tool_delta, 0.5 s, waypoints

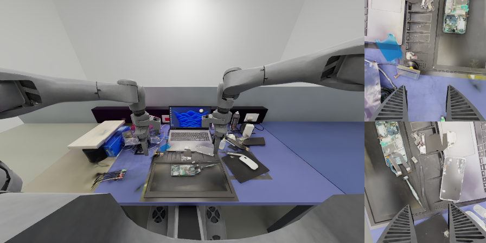R 195 445 454, 0 100 2, 18 -2 98, 73. L -209 456 454, 0 100 1, 9 1 -100, 80. Base. Camera 573, 0 51 86, 100 0 0

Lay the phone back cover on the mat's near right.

R535579577490499515499 L500500500500500500502
